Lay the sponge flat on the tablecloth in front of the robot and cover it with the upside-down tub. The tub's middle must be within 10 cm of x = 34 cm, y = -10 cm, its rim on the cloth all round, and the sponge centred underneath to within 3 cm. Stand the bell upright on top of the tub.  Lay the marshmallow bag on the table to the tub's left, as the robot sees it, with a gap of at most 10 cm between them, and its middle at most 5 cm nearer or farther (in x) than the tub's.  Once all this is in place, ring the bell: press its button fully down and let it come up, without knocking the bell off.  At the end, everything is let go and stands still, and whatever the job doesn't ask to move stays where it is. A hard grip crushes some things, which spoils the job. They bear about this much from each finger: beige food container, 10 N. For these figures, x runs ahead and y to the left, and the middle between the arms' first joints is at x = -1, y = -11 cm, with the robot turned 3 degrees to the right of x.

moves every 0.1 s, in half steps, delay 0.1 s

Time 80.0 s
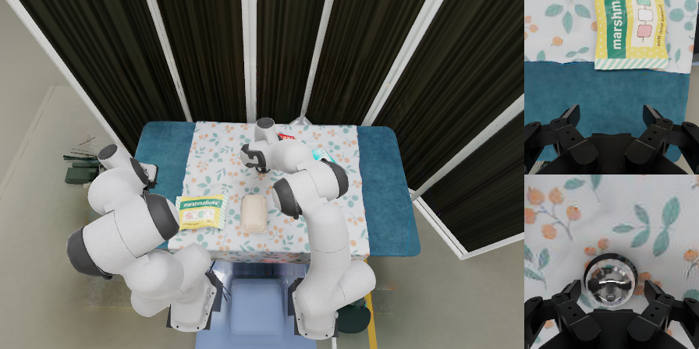C562 R504808427500600499500499400083e534679334 L384780373513599500500500400085e428648292

R501502502500500500460
R501502502500500500460
R501504502500500500460
R501504502500500500460
R500502504500500500460
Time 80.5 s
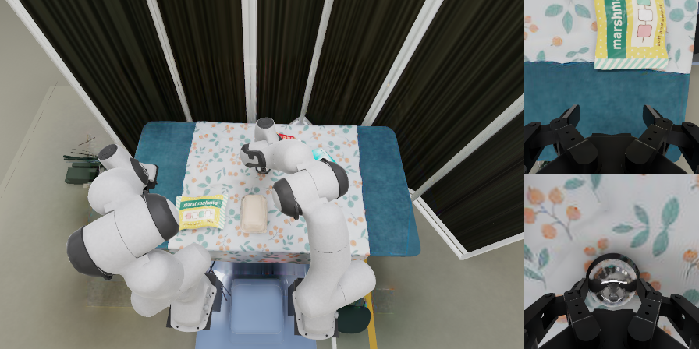C562 R504808427500600499500499400065e534678334 L384780373513599500500500400085e428648292

R500502504
R500502504
R500502504
R500502504
R500488504
R500474504
R500448504
R501422502
R497396482
R495378461
R492400432
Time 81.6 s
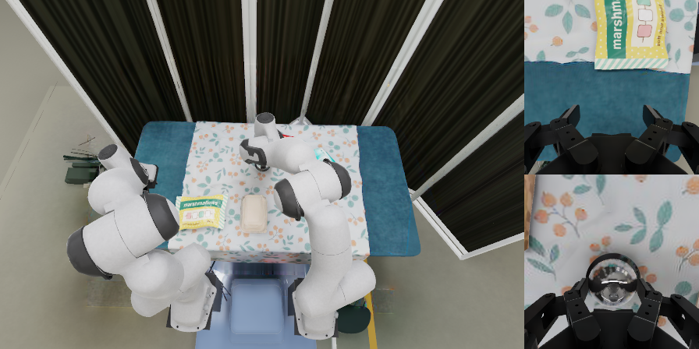C562 R503797427499600499500499400065e535674330 L384780373513599500500500400085e428648292

R487430404
R485460388
R485482379
R484490381503504497490
R487492393506504498490
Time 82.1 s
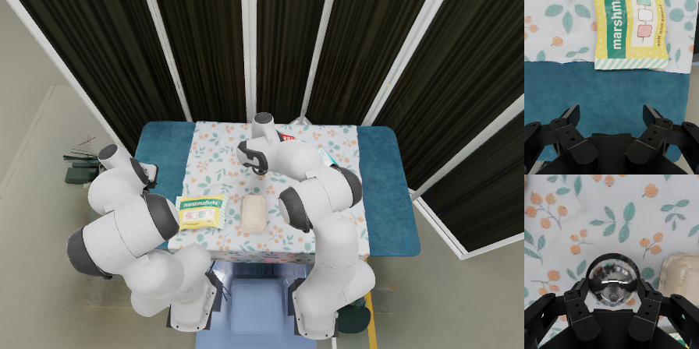C562 R499789411499600497502497400065e537664319 L384780373513599500500500400085e428648292

R488490395506504498490
R488488397507504497490
R491486409507504497490
R490486407507504497490
R490486405507504497490
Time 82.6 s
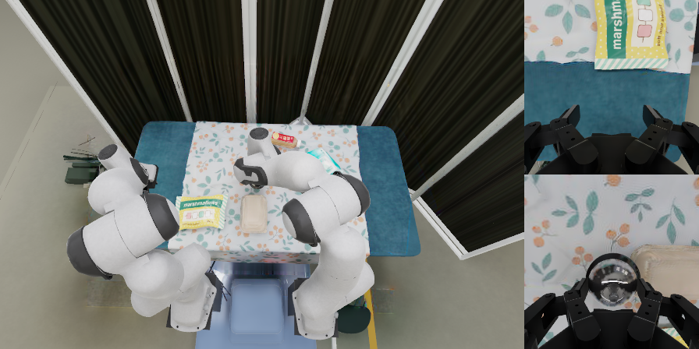C562 R496789394499600496502496400065e538658310 L384780373513599500500500400085e428648292

R493486423507504497490
R492486421507504497490
R492486417509504496490
R491486413509502496490
R489488409509502496490
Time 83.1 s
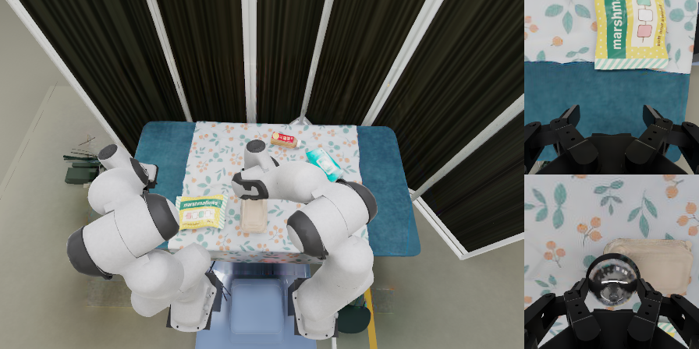C562 R493789380499600496501496400065e540654303 L385780373513599500500500400085e428648292

R491492413508502499490
R492496421508502499490
R497496445508502499490
R499506460508502499490
R499514472508504499490
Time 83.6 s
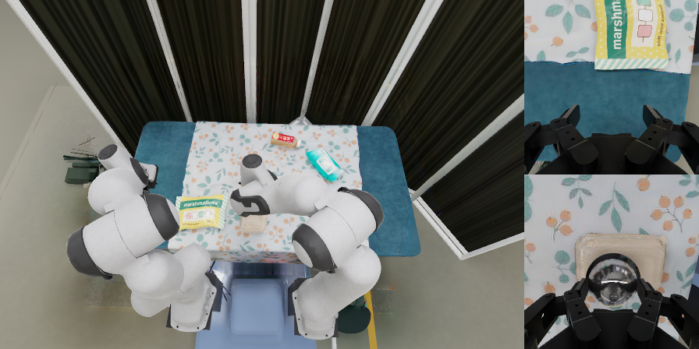C562 R491791367499600496501496400065e542652297 L385780373513599500500500400085e428648292

R499514481508504499490
R498518486508504499490
R498520490508502499490
R498522494507502497490
R497518497506502498490
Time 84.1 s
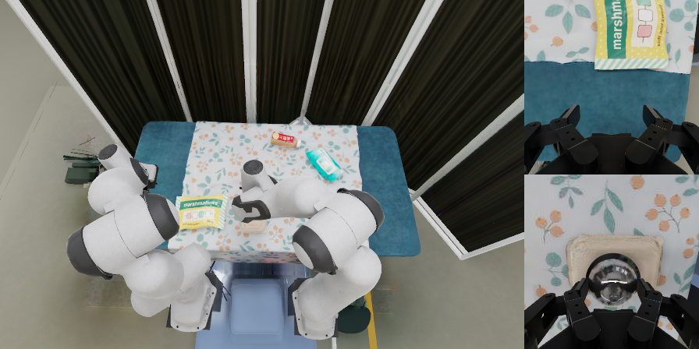C562 R492794364499600497501497400065e542652296 L385780373513599500500500400085e428648292

R495520498506502498490
R495522498506502498490
R496524495506502498490
R498524494506502498490
R498524494506502498490
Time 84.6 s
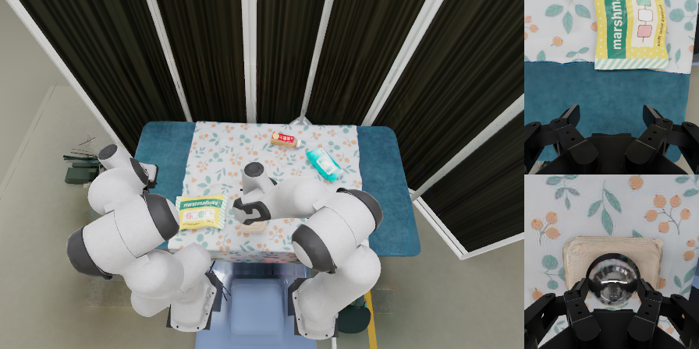C562 R493796364499600497501497400065e541652297 L385780373513599500500500400085e428648292

R496518495506502498490
R493514499506502498490
R493512499506502498490
R493512499506502498490
R493512499506502498490
R493512499506502498490
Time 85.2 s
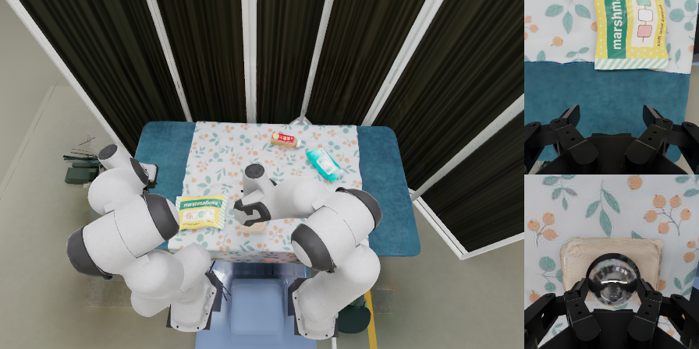C562 R493796363499600498500498400065e541652297 L385780373513599500500500400085e428648292

R493512499
R493512499
R495512498
R495512498
R495512498502500499520
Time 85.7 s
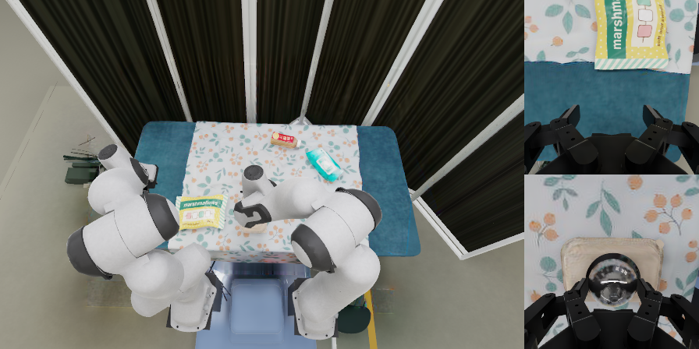C562 R493797363500600499500499400065e541652297 L385780373513599500500500400085e428648292

R495512498502500499520
R495512498502500499520
R496510500502500499513
R498506501
R500500504
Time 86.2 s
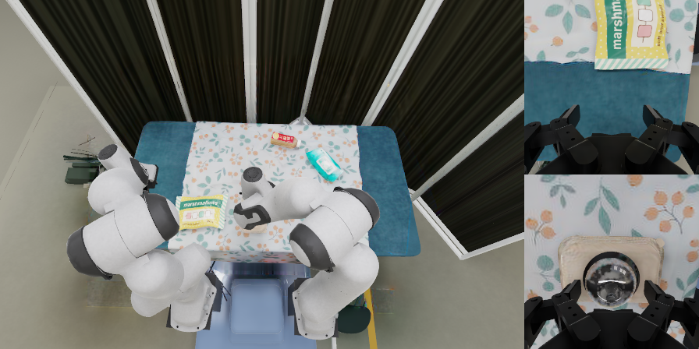C562 R492798362500600500500500400085e540653298 L385780373513599500500500400085e428648292

R502496506
R502494506
R500494506
R500494504
R497494503
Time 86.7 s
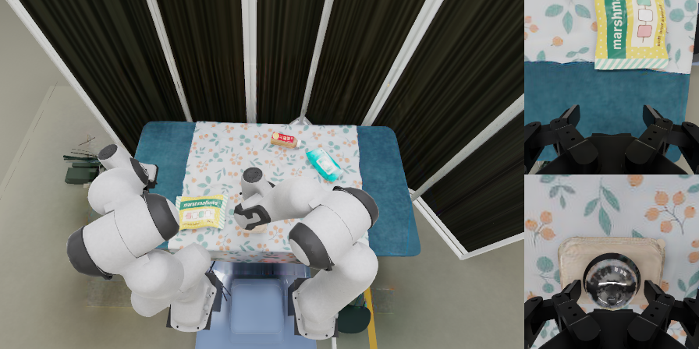C562 R493799363500600500500500400085e540653298 L385780373513599500500500400085e428648292

R498494501
R499484498
R501474497
R505454496
R508436493
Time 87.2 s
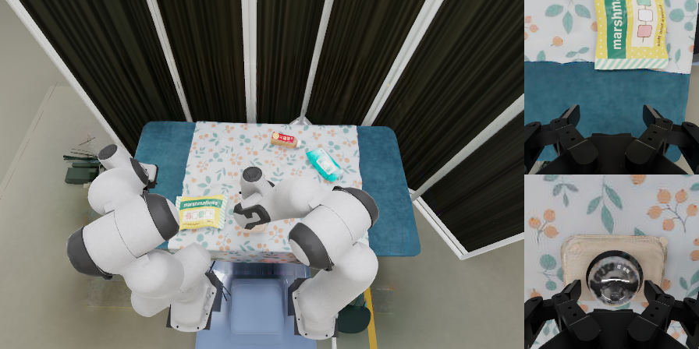C562 R492797364500600501500501400085e541652297 L385780373513599500500500400085e428648292

R509420490
R511412489
R512418487
R512428487
R512450487498500501460
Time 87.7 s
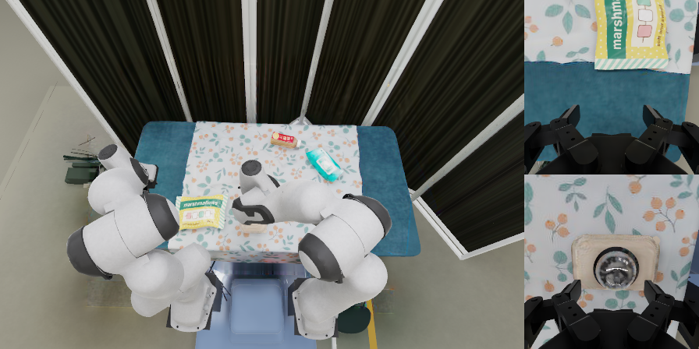C562 R492785364500600501500501400085e545650291 L385780373513599500500500400085e428648292

R512470487498500501460
R511484485496500500460
R511492485496500500460
R511494485496500500460
R509492485496500500460
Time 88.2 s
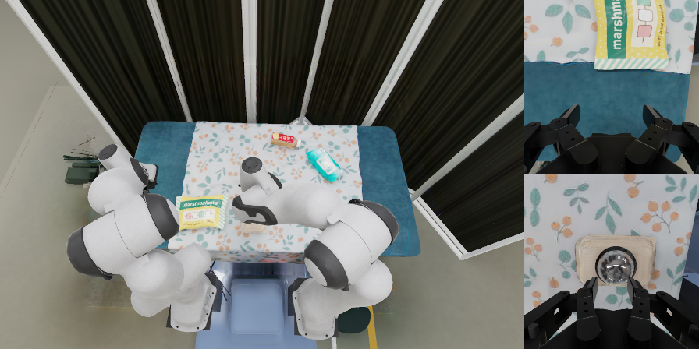C562 R492783364500600501500501400028e547649288 L385780373513599500500500400085e428648292

R508492488498500501472
R505492491498500501487
R503492492
R504496494
R502500495
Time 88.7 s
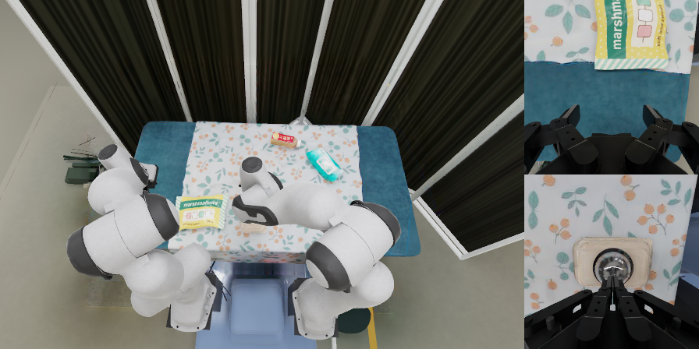C562 R493781363501600500499500400001e548649287 L385780373513599500500500400085e428648292

hold
hold
hold
R500502504
R497510508
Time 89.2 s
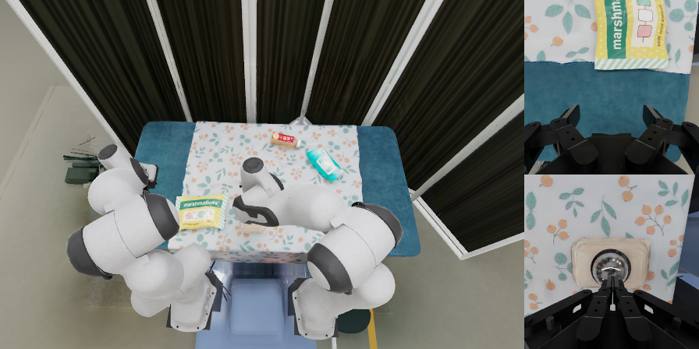C562 R493781362501600499500499400001e548649286 L385780373513599500500500400085e428648292

R493518509
R491528510
R489538511
R491548510
R491554510
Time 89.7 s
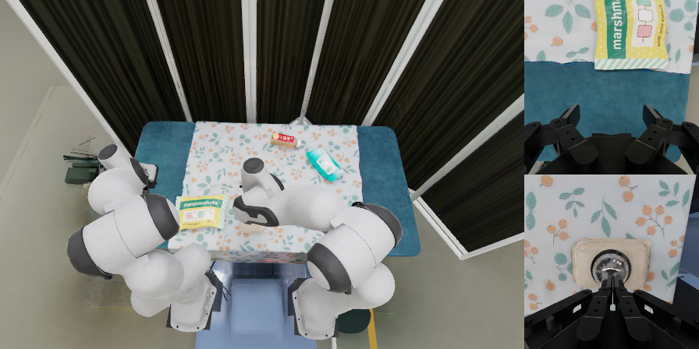C562 R493783362500600500500500400001e548649287 L385780373513599500500500400085e428648292

R491548510
R493546509
R493542509
R494540507
R494538507
